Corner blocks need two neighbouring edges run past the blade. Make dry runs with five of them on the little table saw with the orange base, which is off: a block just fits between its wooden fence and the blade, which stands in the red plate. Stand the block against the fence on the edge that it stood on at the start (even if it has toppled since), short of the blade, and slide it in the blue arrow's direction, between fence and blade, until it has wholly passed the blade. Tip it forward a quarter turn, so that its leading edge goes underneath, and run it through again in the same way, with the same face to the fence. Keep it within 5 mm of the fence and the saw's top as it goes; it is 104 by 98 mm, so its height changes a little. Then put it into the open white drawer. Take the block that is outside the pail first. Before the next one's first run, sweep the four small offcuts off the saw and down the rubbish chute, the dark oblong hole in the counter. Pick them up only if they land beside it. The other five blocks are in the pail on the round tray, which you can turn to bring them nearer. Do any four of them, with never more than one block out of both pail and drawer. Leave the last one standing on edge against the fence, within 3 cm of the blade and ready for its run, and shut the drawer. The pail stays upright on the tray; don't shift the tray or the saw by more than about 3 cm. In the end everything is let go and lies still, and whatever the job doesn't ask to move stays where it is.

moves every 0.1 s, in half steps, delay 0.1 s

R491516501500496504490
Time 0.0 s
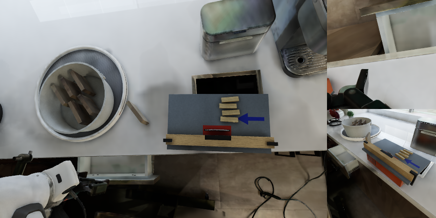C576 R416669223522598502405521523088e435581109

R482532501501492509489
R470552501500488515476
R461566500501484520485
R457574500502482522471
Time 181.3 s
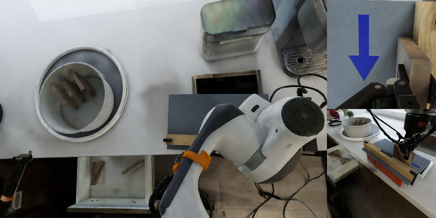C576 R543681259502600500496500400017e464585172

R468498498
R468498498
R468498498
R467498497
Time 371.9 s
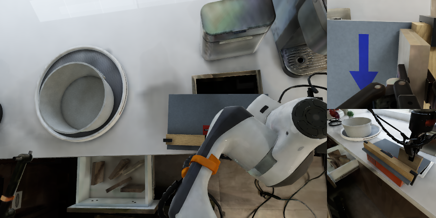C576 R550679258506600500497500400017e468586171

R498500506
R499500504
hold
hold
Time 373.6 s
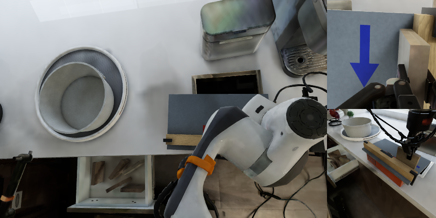C576 R547679259505600500498501400017e467586170

R496498499
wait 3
R496504499
R496510499
R498510499
R498508499
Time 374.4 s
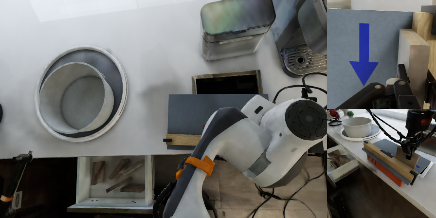C576 R547679259505600501497501400017e467585170

R500504500497502501523
R500502500497502501523
R501502498497502501523
R501502498497500501515
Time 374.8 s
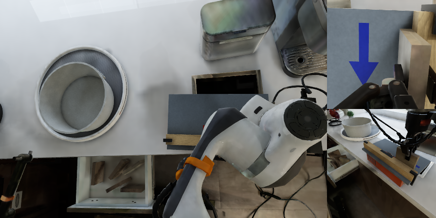C576 R546679259505600501497501400029e467585170

R501502498497500501506
hold
hold
hold
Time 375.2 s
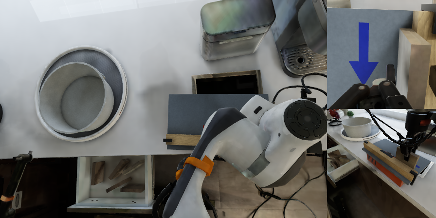C576 R546680258505600500497501400040e467585170

hold
R504500501
R506500502
R506500502
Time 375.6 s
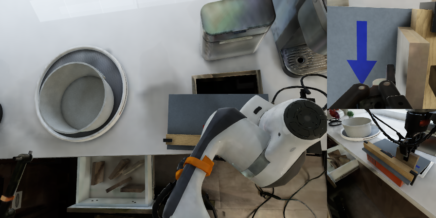C576 R546680258504600500497500400040e467585170

R506500502
R506500502
R505500504
R504502501
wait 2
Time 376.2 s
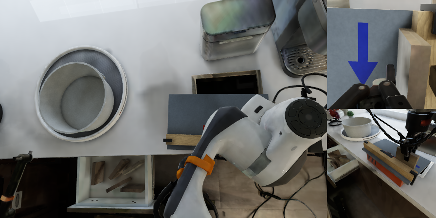C576 R546680258504600500497500400040e467586170

hold
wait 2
R493480501
R485464500
R474440500
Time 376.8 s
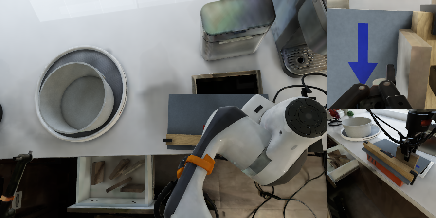C576 R546679259505600499497499400040e467586170

R462422498
R445424493501494498500
R432432488500490496500
R414456483496484494500
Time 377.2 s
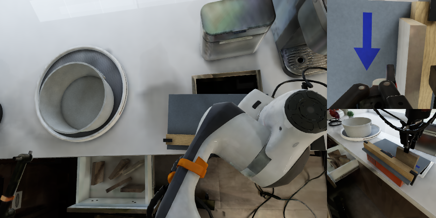C576 R541668260505600499499499400040e464583167

R399478477494480493500
R405496473494480493500
R401504467496478494500
R401506462496476494500
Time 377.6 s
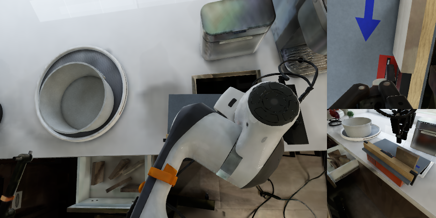C576 R529665259509600496509495401040e459580162

R395506460497474492500
R418504467499478493500
R417508465499478493500
R417514460499476491500
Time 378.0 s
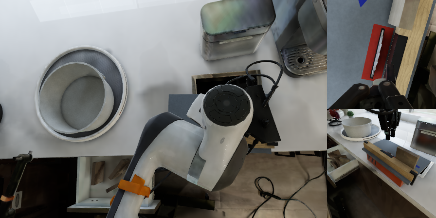C576 R517665256513599492519490402040e453578156

R409520457499472491500
R424518465501478492500
R422520462503476493493
R420522459501474492493
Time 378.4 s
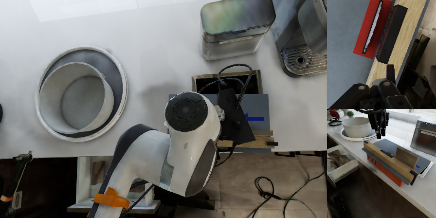C576 R506667252517598490529486406038e449576150

R410526455501472492495
R425524461502476494500
R423524460502474494500
R421524460500474494500
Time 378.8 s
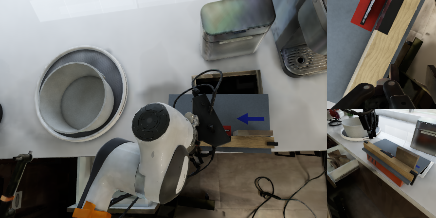C576 R495670248522597490539482410033e445575144

R414526457499470493500
R428522465500474494500
R425522461502474494493
R423524460502472494493
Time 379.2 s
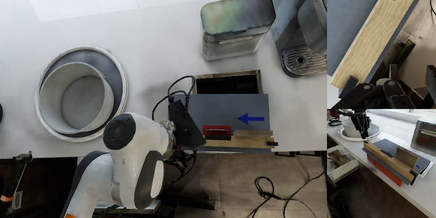C576 R485672244526596489547477415032e442575139

R414528457500470494495
R429524463501474496500
R427524462500474494500
R427524462500472494500
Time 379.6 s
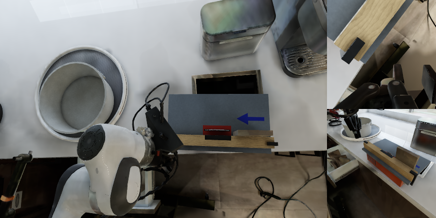C576 R474674240531595489556473422026e439575133

R418528458500470494500
R431524463501476496500
R430524461500474496493
R428524460500474496493
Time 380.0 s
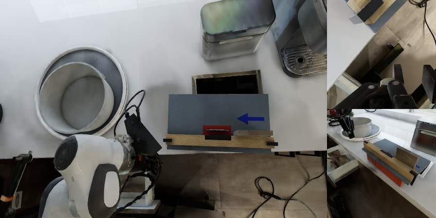C576 R463677236535593490564468430026e438576129

R418528456498472495495
R434524460500476496500
R433524458500476496500
R431524457498476495500
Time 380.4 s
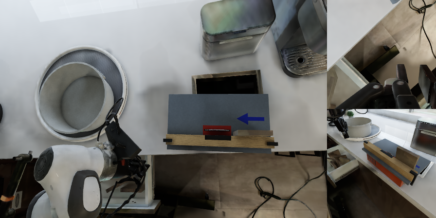C576 R450680231540591493572464440019e437576125

R422526453496472494500
R437522459497478497500
R435522457495478496493
R433522453495478496493
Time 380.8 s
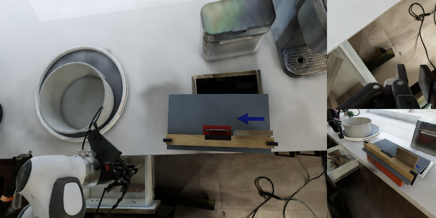C576 R441683228544590495576460449019e436577123

R421526449493474495495
R436522455495480496500
R433524453494480498500
R430528455493478497500
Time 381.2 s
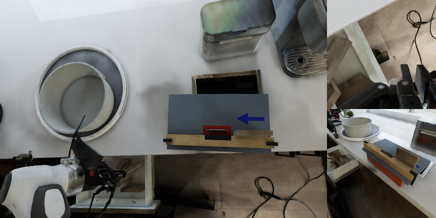C576 R429685223549587499580455461012e436577122

R421532451491476496500
R434530456492482499500
R432530455490482498493
R427530456490480498493
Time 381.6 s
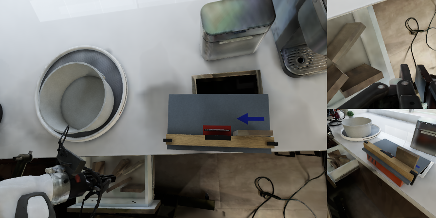C576 R420687219552586503582451471012e436577122

R417532454488478497495
R430526461490482498500
R432528455490484498500
R431530451490482498500
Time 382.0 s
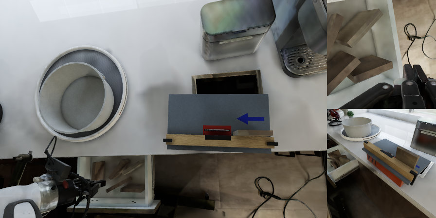C576 R408691214554584507583448483006e435577125

R424534443490480498490
R438528449492484499494
R444530441492486499500
R452534433493488501500
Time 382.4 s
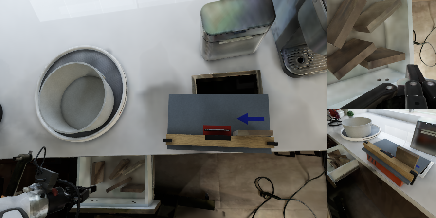C576 R399694208555583511583445493000e434576128

R449538423493486501500
R460532434495490502500
R472538426496492505500
R483542418498494506500
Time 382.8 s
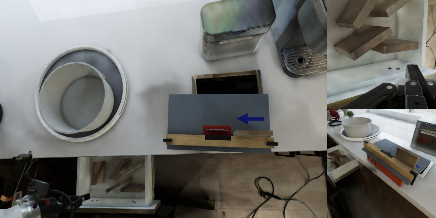C576 R391698199555583513583445499000e433576128

R487548409499494508500
R491542425501494509500
R498542426503496510500
R503542424504496512500
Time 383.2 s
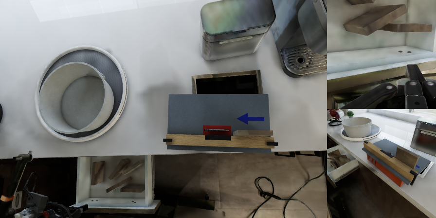C576 R388703189554583514584445502000e433576127

R507544414506498513500
R511534431506498511500
R510538433508498512500
R507546434507498514500
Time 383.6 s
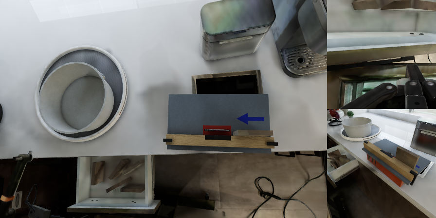C576 R387709176551584515585448503000e435577123

R507546440506498513500
R508554454506498511500
R506558470504498510500
R505558478503500510500
